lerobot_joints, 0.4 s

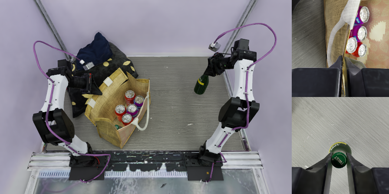R joints -17 106 112 -70 -41 -47, 414 -334 245, 50 54 -68, 67 -74 -10, 26. L joints 11 92 83 -70 50 25, 306 243 210, 28 -74 -62, -41 -67 62, 4. Camera -175 -2 971, 51 0 -86, 0 -100 0
{"right_j1.pos": -17.0, "right_j2.pos": 106.4, "right_j3.pos": 111.7, "right_j4.pos": -70.5, "right_j5.pos": -41.0, "right_j6.pos": -47.0, "right_grip.pos": 30, "left_j1.pos": 11.3, "left_j2.pos": 91.8, "left_j3.pos": 83.1, "left_j4.pos": -70.3, "left_j5.pos": 50.4, "left_j6.pos": 24.5, "left_grip.pos": 5}

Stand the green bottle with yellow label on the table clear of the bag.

{"right_j1.pos": -19.1, "right_j2.pos": 106.7, "right_j3.pos": 99.2, "right_j4.pos": -54.6, "right_j5.pos": -46.6, "right_j6.pos": -52.1, "right_grip.pos": 0, "left_j1.pos": 11.2, "left_j2.pos": 92.2, "left_j3.pos": 83.0, "left_j4.pos": -69.7, "left_j5.pos": 51.6, "left_j6.pos": 24.5, "left_grip.pos": 0}
